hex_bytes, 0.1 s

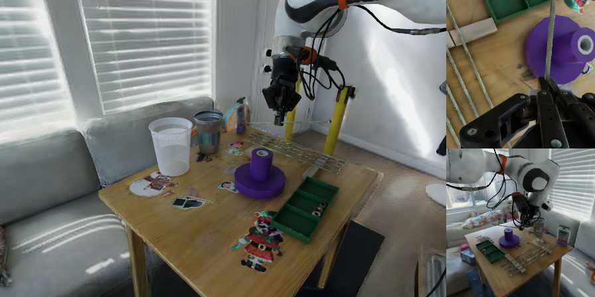R 161 279 671, -9 90 -42, -85 -29 -44, 5. Camera 424, 1 48 88, 100 -2 0

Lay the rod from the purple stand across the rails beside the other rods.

7DA7B988788978677AFFF
